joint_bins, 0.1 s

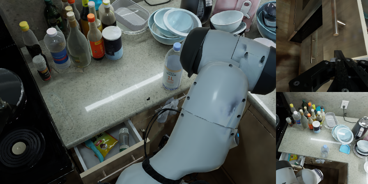R joints -25 51 0 -134 75 132 -54, 312 0 -65, 7 76 -65, 72 42 56, 1. Camera -118 73 1030, 55 0 -83, 1 -100 0

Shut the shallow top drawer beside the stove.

128 136 130 133 132 130 125 1
